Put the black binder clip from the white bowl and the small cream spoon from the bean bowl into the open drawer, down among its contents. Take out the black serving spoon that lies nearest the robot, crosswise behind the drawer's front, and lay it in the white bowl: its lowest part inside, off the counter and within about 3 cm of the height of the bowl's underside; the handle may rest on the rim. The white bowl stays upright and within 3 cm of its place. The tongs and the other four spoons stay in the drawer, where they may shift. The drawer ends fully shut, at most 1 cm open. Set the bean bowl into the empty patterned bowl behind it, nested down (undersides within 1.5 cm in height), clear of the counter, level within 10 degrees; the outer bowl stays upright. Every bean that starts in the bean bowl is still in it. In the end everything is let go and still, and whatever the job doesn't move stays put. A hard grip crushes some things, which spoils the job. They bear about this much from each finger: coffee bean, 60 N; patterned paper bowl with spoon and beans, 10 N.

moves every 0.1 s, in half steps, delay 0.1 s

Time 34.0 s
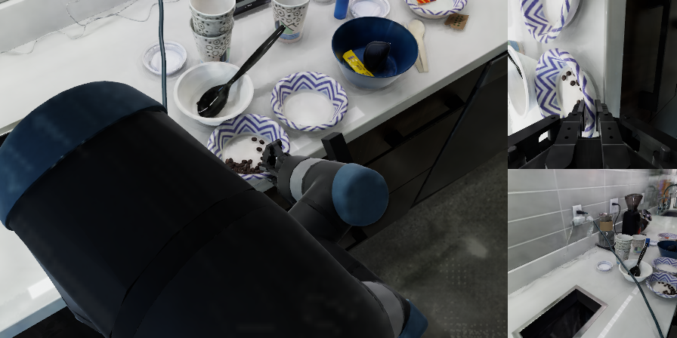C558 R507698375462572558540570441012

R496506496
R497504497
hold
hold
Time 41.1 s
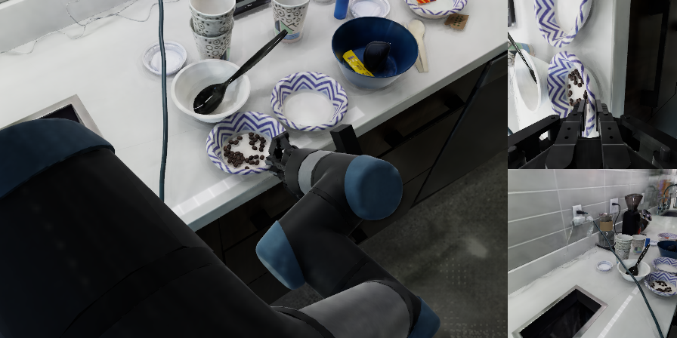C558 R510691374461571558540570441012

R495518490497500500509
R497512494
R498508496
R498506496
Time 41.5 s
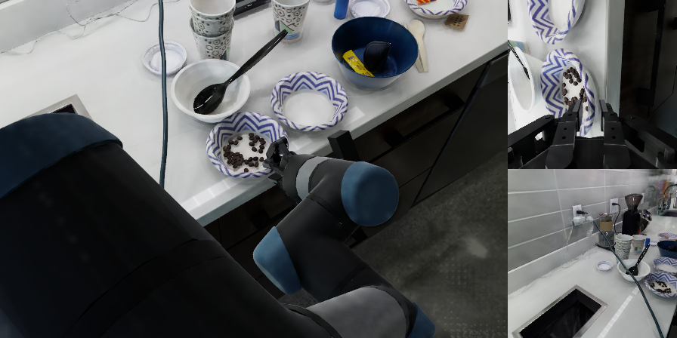C558 R509693373461572558540570440021

R498504496
R499504499
hold
hold
hold
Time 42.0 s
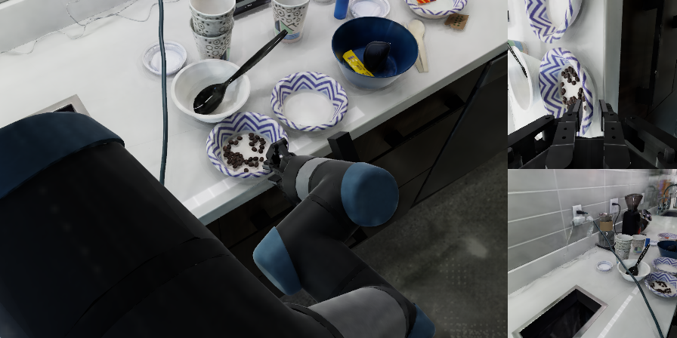C558 R509694373461572557540569440021

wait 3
R495506506
R491514513
R487522518
R484526520
R488522516
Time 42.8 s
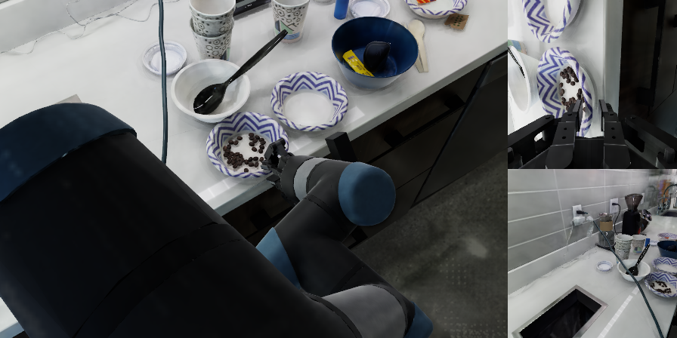C558 R508696374461572557540569440021

R492514512
R500506500
R508500491
R513496482
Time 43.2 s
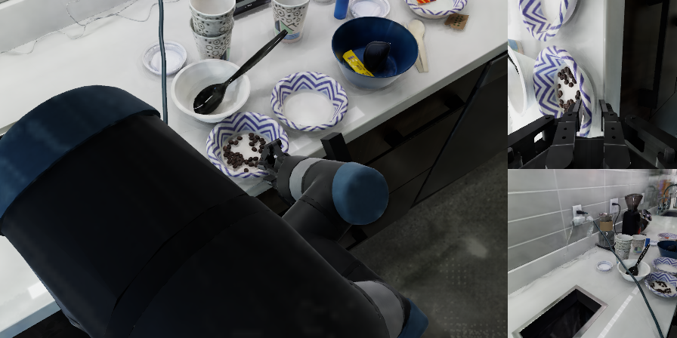C558 R507698375461572557540569440021

R516494477
R519494474
R517494472
R515494478
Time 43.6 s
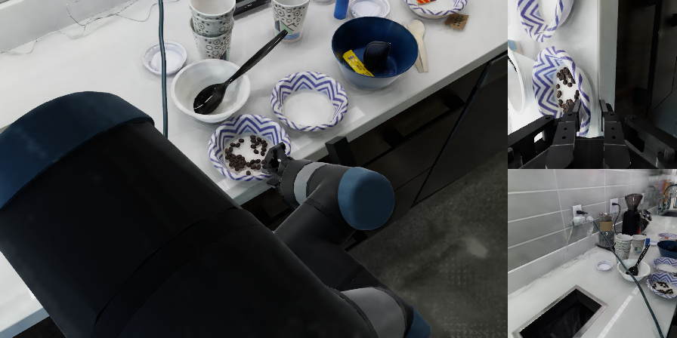C558 R509697372461572557540569440021

R511496485
R505496491
R504498496
hold
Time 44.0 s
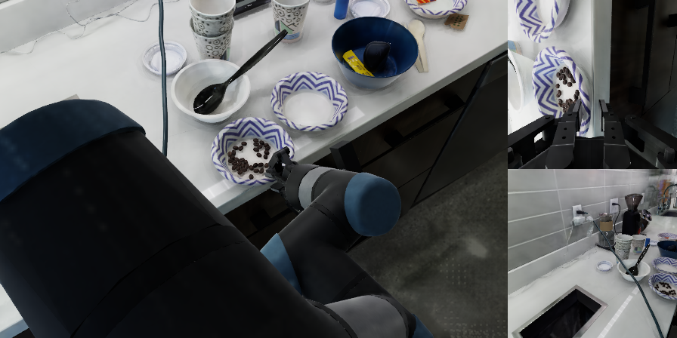C558 R510697370461572557540569440021

hold
hold
hold
hold
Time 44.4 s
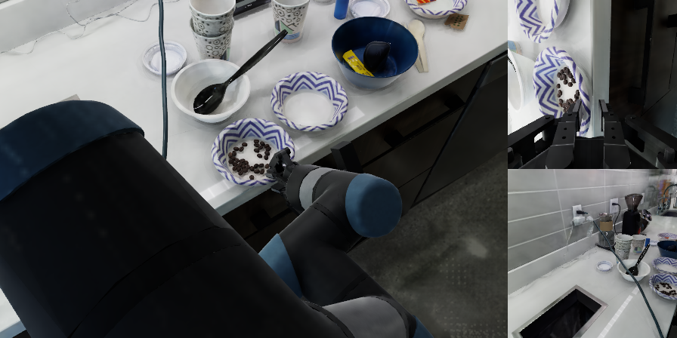C558 R510697370461572557540569440021

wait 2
R493504510
R487508520
R487508520
R489506517
R493506513500500500491
R496506510500500500491
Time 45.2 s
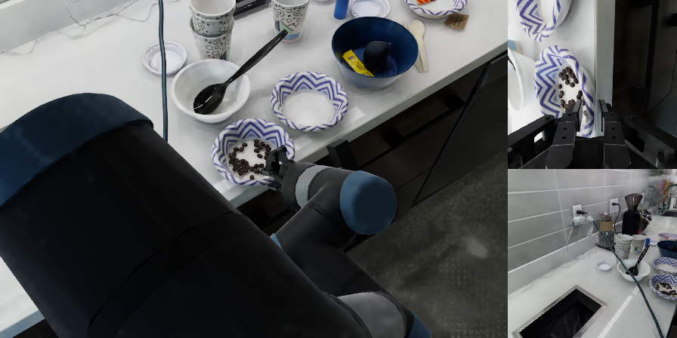C558 R509698372461572557540569440021

R498506509501500499491
R499504507
R502502504
hold
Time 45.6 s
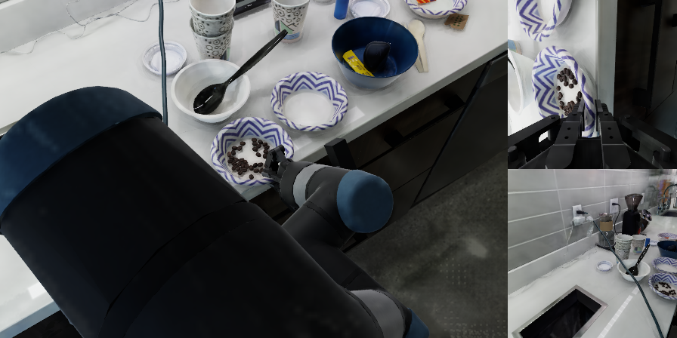C558 R508698373461572558540570440012

hold
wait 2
R500492500501500501500
R499484501504500504500
R501470501506500505500
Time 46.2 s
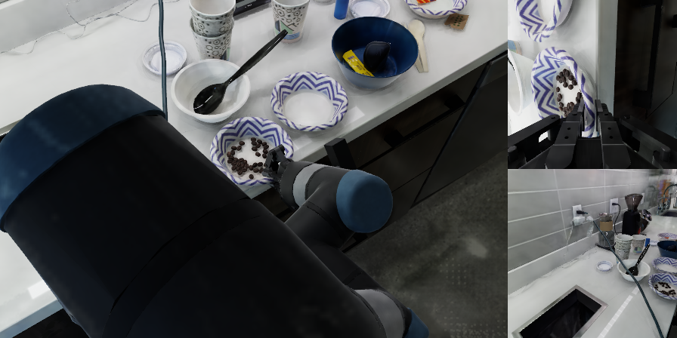C558 R508698373461572558540570440012

R504458501509500505500
R514442505507500504500
R524430509
R533424517501500501500
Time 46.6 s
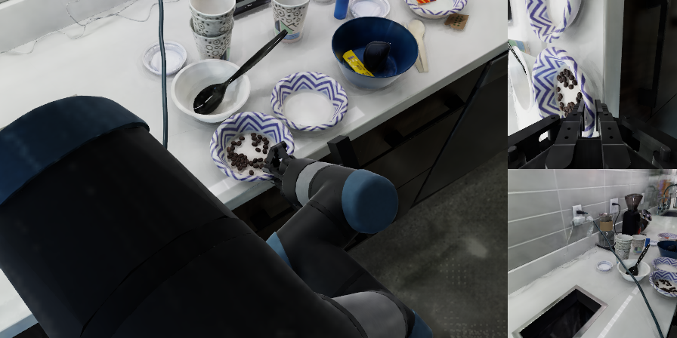C558 R509694373460569560538572442012

R539424525
R532442521
R522460517
R513476509
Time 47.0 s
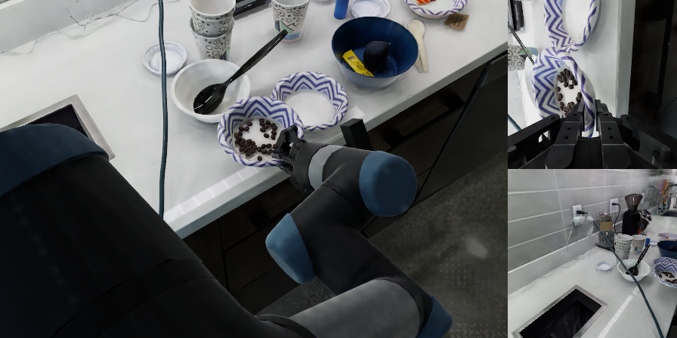C558 R513686376459569560538572442012

R509486505
R506490503
R504492501
R501494501
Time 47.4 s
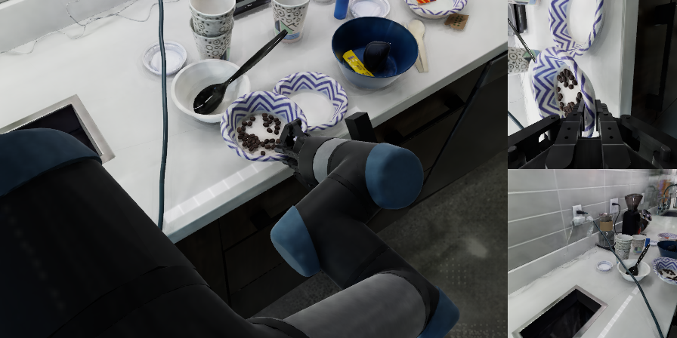C558 R514684376459569560538572442012

hold
hold
hold
hold
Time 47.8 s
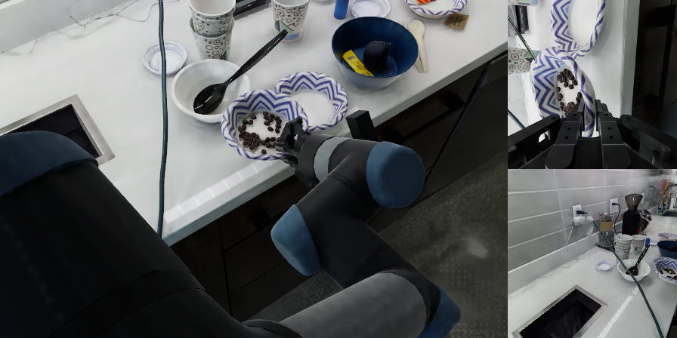C558 R514684377460569560538572442012

hold
R515502519499500499500
R531502537
R551502560
R566502579
R575502590497500497500
R580504596
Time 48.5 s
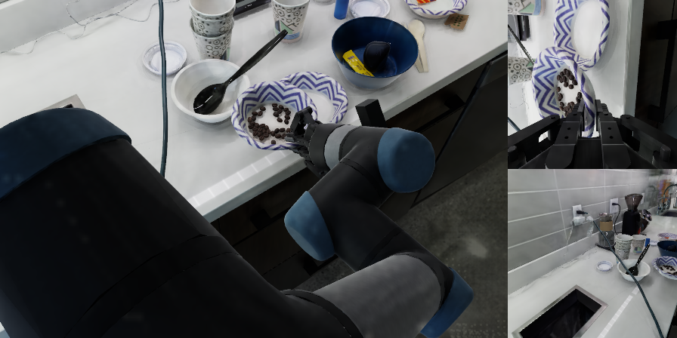C558 R519683383460570560539572442012

R582504600
R582506600496500499500
R570518592493500496500
R557530583487500493500
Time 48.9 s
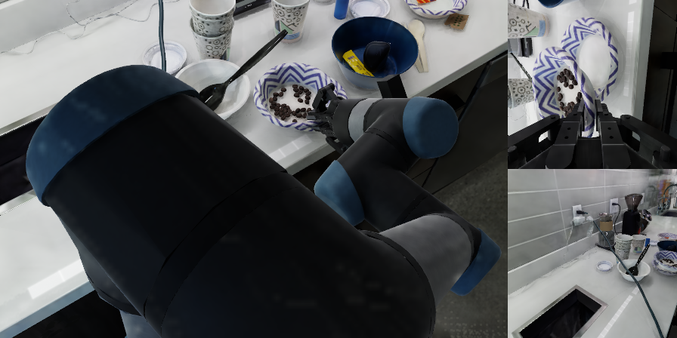C558 R529683395461571559539571442012

R535542562484500491500
R517550546483500489500
R507540528486500492500
R501530517491500495500
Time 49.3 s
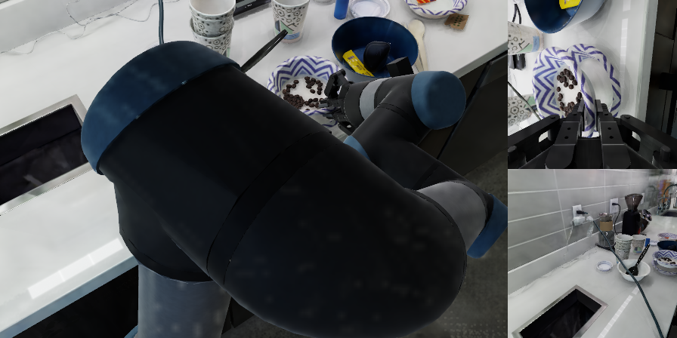C558 R535687403463575555542566438012

R500518508494500497506
R499512504497500500506
R499508501497500500506
R499506501499500501506
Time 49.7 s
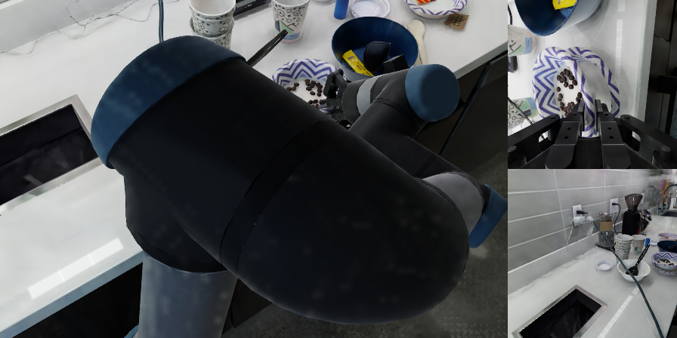C558 R535689404465577553543564436016

R500506500
R500504500
hold
hold
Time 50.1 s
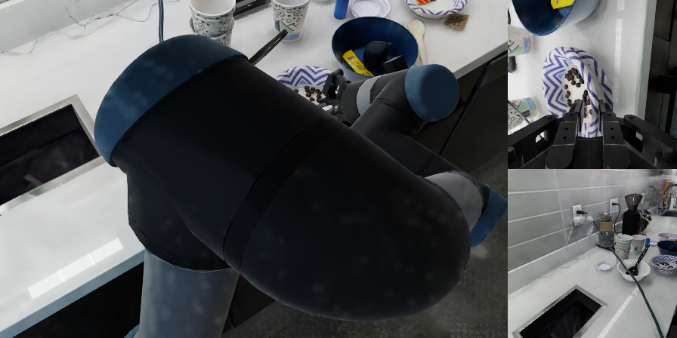C558 R535690404464577553543564436018

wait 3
R505494491
R511490485
R516488477
R520490469
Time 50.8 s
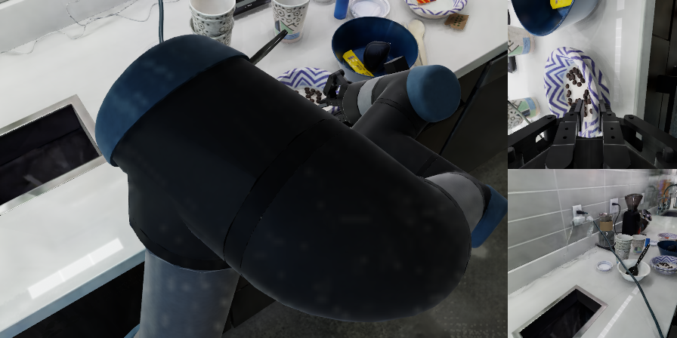C558 R535690404464577553542564436018

R524488459501500499522
R526488454500500500522
R533464443500500500522
R538442435500500500522
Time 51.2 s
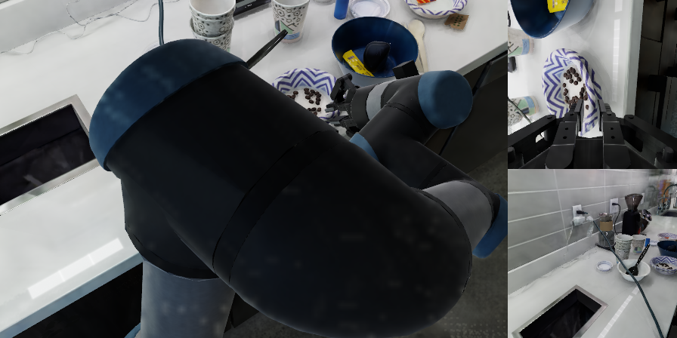C558 R538688400464577553543564436023

R537428436500500500511
R534424439
R525442455
R516460471
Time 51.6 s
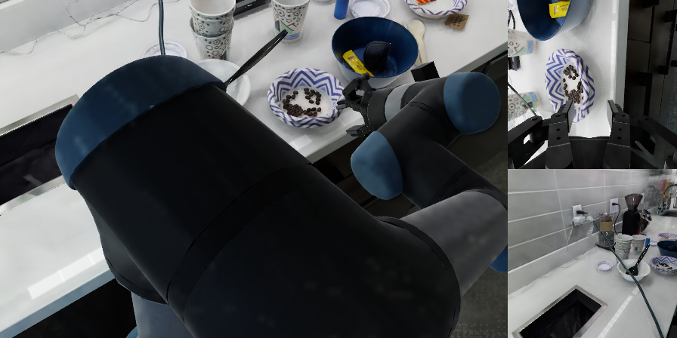C558 R543681393464577553542564436039

R509476484
R505486491
R504490496
R503494497
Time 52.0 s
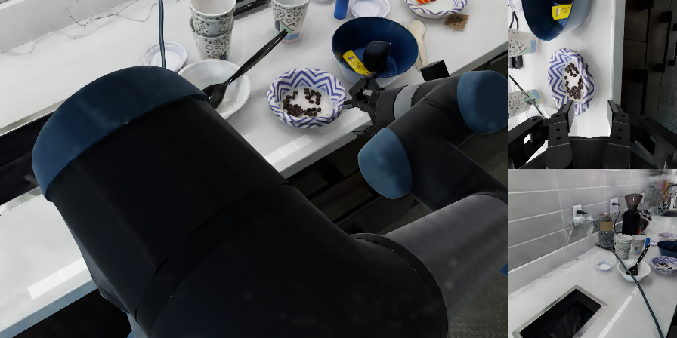C558 R544678390464577553542564436039

R501494499
hold
hold
hold
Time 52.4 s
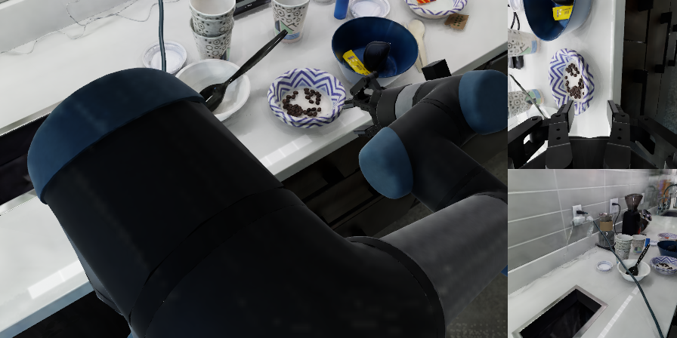C558 R545677390464577553542564436039

hold
hold
hold
hold
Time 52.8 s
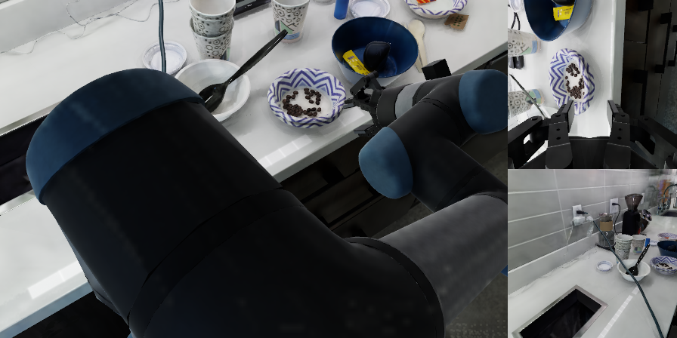C558 R545677390464577553543564436039

hold
hold
hold
hold
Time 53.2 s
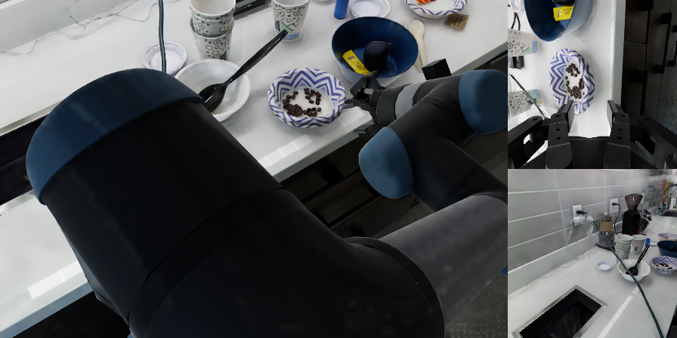C558 R545677390464577553543564436039

hold
hold
hold
hold
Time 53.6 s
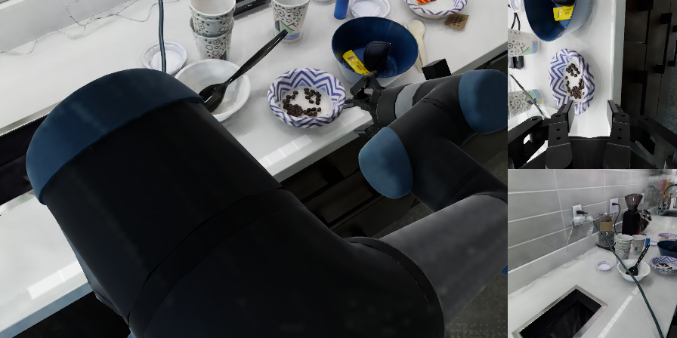C558 R545677390464577553543564436039

done
